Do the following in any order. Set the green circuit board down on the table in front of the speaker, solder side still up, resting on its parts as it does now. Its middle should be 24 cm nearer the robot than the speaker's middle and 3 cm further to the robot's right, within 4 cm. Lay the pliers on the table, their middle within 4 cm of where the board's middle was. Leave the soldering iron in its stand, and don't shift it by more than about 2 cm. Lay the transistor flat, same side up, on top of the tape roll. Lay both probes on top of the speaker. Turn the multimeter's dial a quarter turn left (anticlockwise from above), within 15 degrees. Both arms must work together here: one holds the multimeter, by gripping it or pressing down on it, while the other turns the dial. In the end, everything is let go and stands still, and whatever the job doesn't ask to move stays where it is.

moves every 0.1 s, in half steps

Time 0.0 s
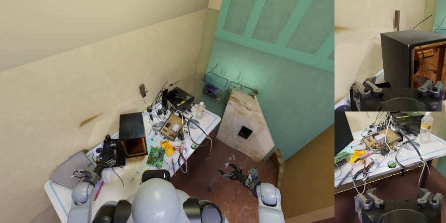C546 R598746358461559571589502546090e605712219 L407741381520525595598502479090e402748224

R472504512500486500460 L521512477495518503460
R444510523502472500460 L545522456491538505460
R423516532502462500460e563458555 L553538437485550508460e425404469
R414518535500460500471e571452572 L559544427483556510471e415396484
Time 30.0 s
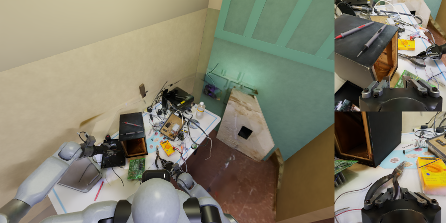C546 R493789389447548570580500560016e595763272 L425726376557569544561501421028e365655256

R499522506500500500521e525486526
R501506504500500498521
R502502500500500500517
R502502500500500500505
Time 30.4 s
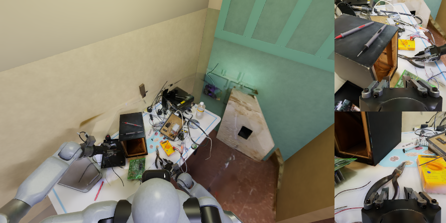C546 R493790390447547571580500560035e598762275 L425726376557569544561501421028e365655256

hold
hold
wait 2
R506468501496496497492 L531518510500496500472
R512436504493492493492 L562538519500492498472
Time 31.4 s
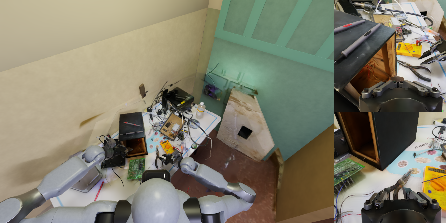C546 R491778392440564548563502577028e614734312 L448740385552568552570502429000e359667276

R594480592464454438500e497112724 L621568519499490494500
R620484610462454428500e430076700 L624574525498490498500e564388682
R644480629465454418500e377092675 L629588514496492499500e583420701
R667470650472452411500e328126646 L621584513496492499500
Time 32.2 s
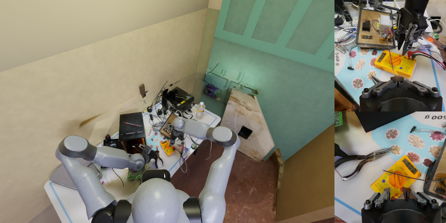C546 R511775415481598503519501598028e580659355 L493768396543565562581501442000e392659339

R512506502 L597562526500490498500e596572596
Re474474498 L588552524500490498500
Re474474498 L544528514500494500500
R505498505 L515508506
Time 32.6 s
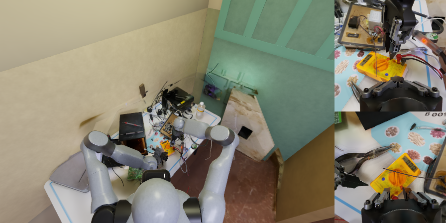C546 R512776415482598503519501598028e577656354 L507776399541565564584501446000e407669352

L497500508
R496500499 L497500506
L497500504
hold
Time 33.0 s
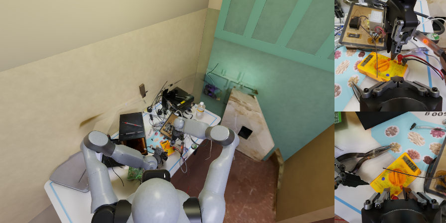C546 R512776414481598502519501598028e577656354 L507776400541565564584501446000e407669352

hold
hold
hold
hold
R488514502500502500500 L508518515
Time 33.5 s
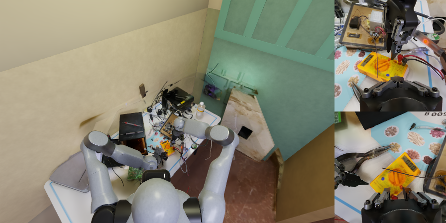C546 R512776415481598503519501598028e576655355 L507777401540565564584501446000e407669353

R477530507 L516534528
R475534503498502500500e459504517 L517534527
R481524503e456494512 L511526520
R495516505 L507520509
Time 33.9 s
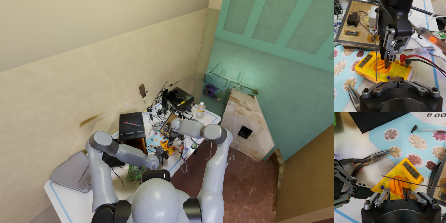C546 R507781416481598502520502598028e570656357 L509782405540565564585501447000e410673355

R497512504 L504518501
R496512501 L501516494
R494514499e473492504 L499516492e494518501
R496508499500502500472e471486502 L499512492e492516499
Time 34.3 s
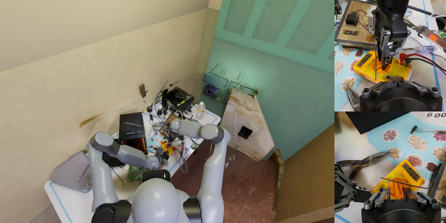C546 R506784416481598503521501598023e567656358 L509784406541564565585501447000e410676356

R504502501500500498472 L497512492
R504502499500500498482 L497512492
R502502500500500500494 L497512490
R502500500500500500494 L497512492
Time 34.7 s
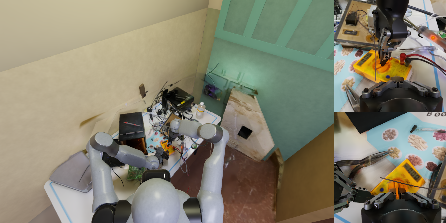C546 R506784416481598503521501598006e565655358 L509784406541564565585500447000e410677356

R500500500500500500494 L497512492
L497512492
L497512492
L497512492
L497512492
L495512491
L495512491
L497512492
L497512492
L497512492
R500500500500482500494 L495512491
R502500498500466500494 L495512491
R502500500500454500494 L497512492
R502502500498446498494 L495512491
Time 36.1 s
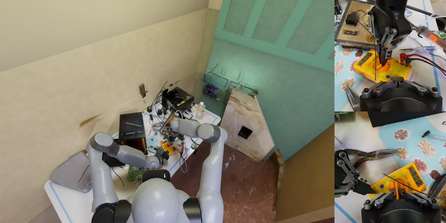C546 R506784416481598498493501600006e563656359 L509784406541564565585500447000e410677356

R502502500498444498494e500530512 L495512491
R500500500500444500494e512536514 L495512491
R498500502500446502494 L495512491
R498500502500444500494 L495512491
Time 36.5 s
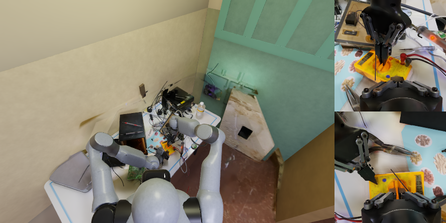C546 R507784416484598490452501588006e562661361 L510784406541564565585500447000e410677356

R498500502500444500494e496532512 L495512491
R498500502500444500494e502538512 L495510491
R496500501500444502494 L495510491
R498500502500444502494 L495512491
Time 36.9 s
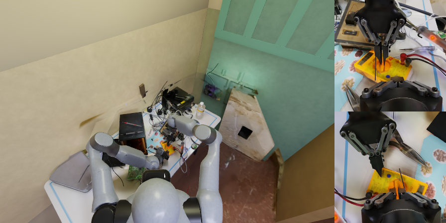C546 R507784416489598485423501564006e561666363 L510784406541564565585500447000e410677356

R498500502500444500494 L495512491
R498500502500442500494e494536511 L495512491
R498500502500450500494e505540511 L495512491e492510499
R496500501500460502494 L495512491e492510499
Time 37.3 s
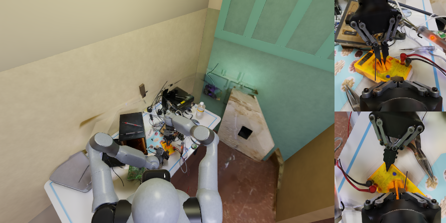C546 R507784416496598482403501525006e559672365 L510784406541564565584500447000e409677356

R496500501500478500521 L495512491
R498500502500494500521 L495510491
R498496502500500500518e512516502 L495510491
R498492502500500500505e514516502 L495512491
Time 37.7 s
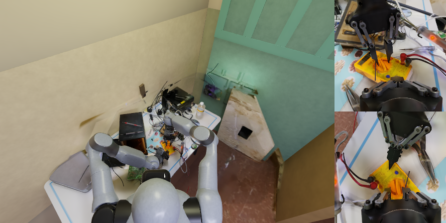C546 R507783417498598482402502519026e559673365 L510784406541564565585500447000e409677355

R494488503 L497492494
R497486508 L497474495
R501468522 L489456480
R503448537 L486444470
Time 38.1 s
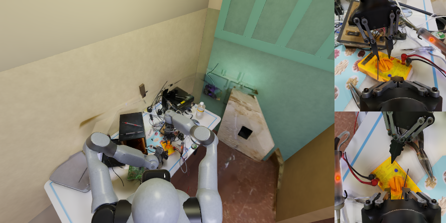C546 R508781419498598481402502519026e559674365 L508781404540565564585501447000e407675354

R500462528 L492466473
R498484512 L502484488
L502492500
L502492502
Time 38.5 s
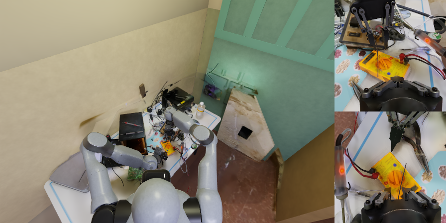C546 R508776422498598482402501520026e558673365 L506777401540565564585501447000e404672352

R496500497 L502494500
R496500497 L502496498
L502496500
hold
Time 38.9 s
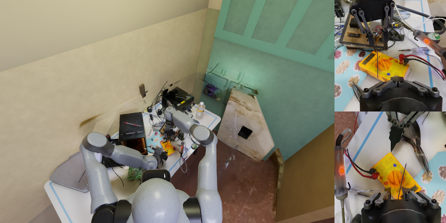C546 R508776422498598482402501519026e558673365 L506776401540565564584501446000e404671352

hold
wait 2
R504470503 L486468482
R507440507 L473438464
R527426508500508502540 L446432440500504498540
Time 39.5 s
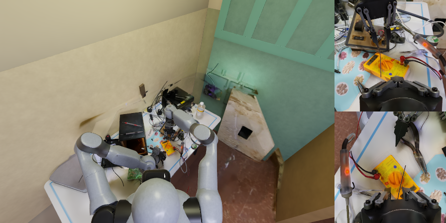C546 R508769422497598481402501519031e559670364 L502768396541565565584500446004e397667346

R548432503498516502540 L424440425500506500540
R571438498494524501540 L404454420498506502540
R574442492494528503533 L406454422498508500540e374488359
R584450491492538503522 L396454433498508500540e367512324
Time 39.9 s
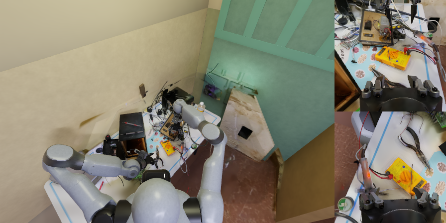C546 R521756420490597477407499537082e568662360 L483758382544565562581501442061e375664321

R586454490489544505511 L395452441500506500537
R582462493490546503500 L389448454500504498521
R575466494489548505500 L391448459500506498509
R564470493489548507500 L388444476501504496500
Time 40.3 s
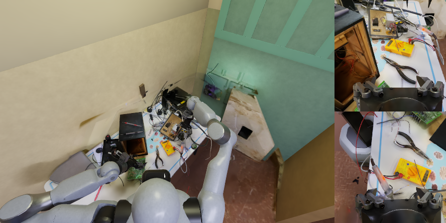C546 R534748418476594474424499565089e574652354 L462749372547566559578500437089e355685276

R564472493489548507500 L389438485501504494500
R555476494491546507500 L350440489500506502500e528476330
R553478493491544507500 L301436495499504508500e536456325
R541480494493540509500 L282438500498504514500e535446347
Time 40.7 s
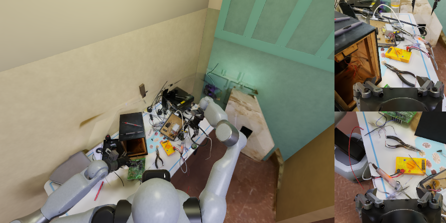C546 R543742417463590478448500586089e581648348 L451739372555561557574497433089e357694257

R535482495493534507500 L284440502496504516500e532446385
R520490499497520504500 L346460503496498514500e521460436
R510498499500506500500 L428484508499494506500
L490502499
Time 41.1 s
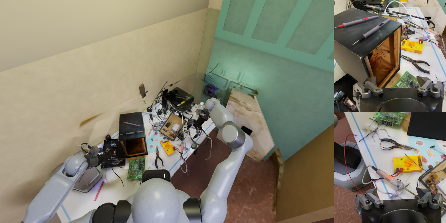C546 R546740416458588480459500591089e586647345 L429733372551565557574501433089e361688245

R504502501 L498504500
R504502501 L496504501
R504502501 L498504500
L498504500
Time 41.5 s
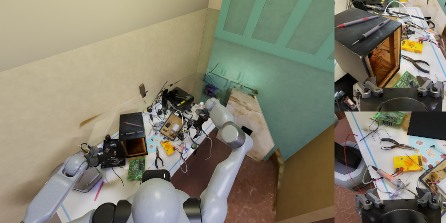C546 R547741416458589480459501591089e586647345 L428733372551565557574501433089e361688245

L498502500
hold
hold
hold
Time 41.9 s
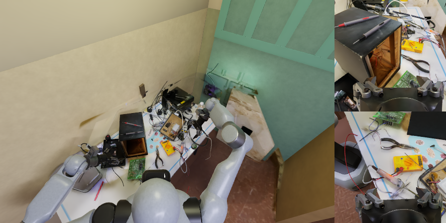C546 R547741416458589480459501591089e586647345 L428733372551565557574501433089e361688245

hold
hold
hold
hold
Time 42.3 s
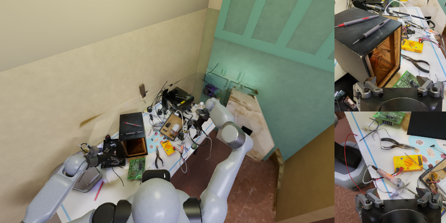C546 R547741416458589480459501591089e586647345 L428733372551565557574501433089e361688245

hold
hold
hold
hold
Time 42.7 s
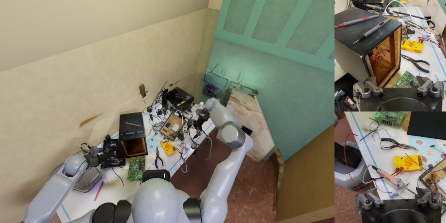C546 R547741416458589480459501591089e586647345 L428733372551565557574501433089e361688245

done
